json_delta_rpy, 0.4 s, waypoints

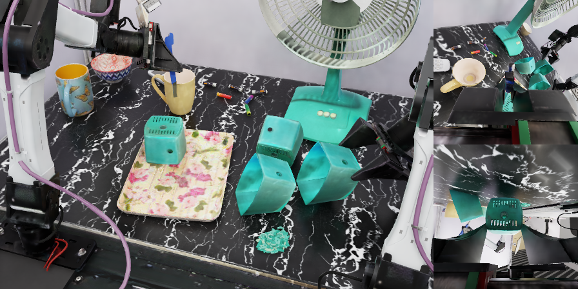R 315 -224 101, -21 58 -78, -90 -43 -8, 82. L 452 202 178, 53 -80 -27, -62 -59 51, 11. Camera -475 -183 714, 76 23 -61, 30 -95 0

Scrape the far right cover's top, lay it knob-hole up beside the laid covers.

{"right": {"position": {"x": -5.2, "y": 12.5, "z": -22.1}, "rotation": {"roll": 2.8, "pitch": 3.0, "yaw": -1.1}, "grip": 0.48}, "left": {"position": {"x": 0.1, "y": 0.0, "z": 0.1}, "grip": 0.00}}
